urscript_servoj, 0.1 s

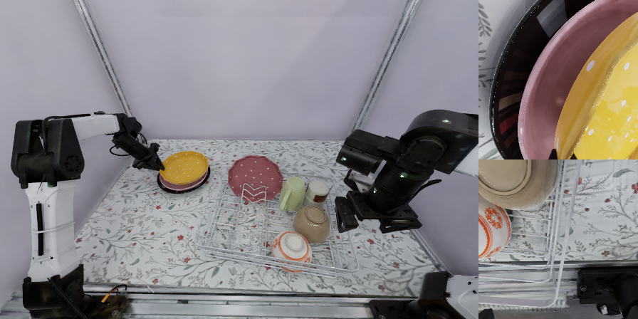R joints 46 74 72 -89 -1 46, 131 -262 190, -1 -1 -100, -1 -100 1, 94. L joints 4 131 109 -66 32 -8, 453 343 75, 6 -52 -85, 17 -84 52, 5. Camera -93 8 579, 77 2 -64, 2 -100 -1
servoj([0.7993, 1.2922, 1.2537, -1.5472, -0.0103, 0.8017]) # right
rq_move(0) # right
servoj([0.0627, 2.2910, 1.8958, -1.1534, 0.5522, -0.1321]) # left
rq_move(241) # left

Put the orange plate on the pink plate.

servoj([0.0693, 2.2952, 1.8641, -1.1123, 0.5467, -0.1211]) # left
rq_move(255) # left
